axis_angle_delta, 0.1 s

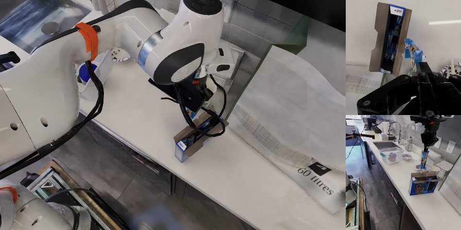R 520 -102 322, 3 2 -100, -5 100 2, 1. Camera 201 -308 949, 35 29 -89, 66 -75 1

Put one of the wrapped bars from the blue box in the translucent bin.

position: -0.6 3.3 1.0; rotation: 0.09 0.26 0.96 10.5; gripper: 0.0
